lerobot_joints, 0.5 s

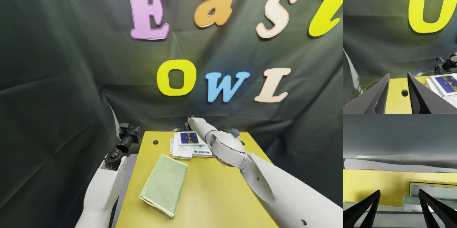R joints -64 -1 72 9 -77 -44 -9, 856 -122 91, 38 1 -93, 3 -100 0, 76. L joints -9 19 5 -124 21 29 -1, 576 287 393, 99 -11 -8, -11 -99 0, 35. Torso joints -213. Base. Camera 154 59 836, 79 1 -61, 1 -100 0
{"right_j1.pos": -63.9, "right_j2.pos": -1.0, "right_j3.pos": 72.4, "right_j4.pos": 9.2, "right_j5.pos": -77.3, "right_j6.pos": -44.4, "right_j7.pos": -8.6, "right_grip.pos": 84, "left_j1.pos": -9.4, "left_j2.pos": 19.1, "left_j3.pos": 5.2, "left_j4.pos": -124.4, "left_j5.pos": 21.5, "left_j6.pos": 29.3, "left_j7.pos": -1.1, "left_grip.pos": 39, "t1.pos": -213.1, "forward.pos": 0.0, "left.pos": 0.0, "turn_left.pos": 0.0}

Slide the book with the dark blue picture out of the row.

{"right_j1.pos": -63.9, "right_j2.pos": -0.6, "right_j3.pos": 70.6, "right_j4.pos": 7.6, "right_j5.pos": -74.7, "right_j6.pos": -44.4, "right_j7.pos": -8.0, "right_grip.pos": 84, "left_j1.pos": -9.4, "left_j2.pos": 19.1, "left_j3.pos": 5.2, "left_j4.pos": -124.4, "left_j5.pos": 21.5, "left_j6.pos": 29.3, "left_j7.pos": -1.1, "left_grip.pos": 40, "t1.pos": -213.1, "forward.pos": -0.1, "left.pos": 0.0, "turn_left.pos": 0.0}
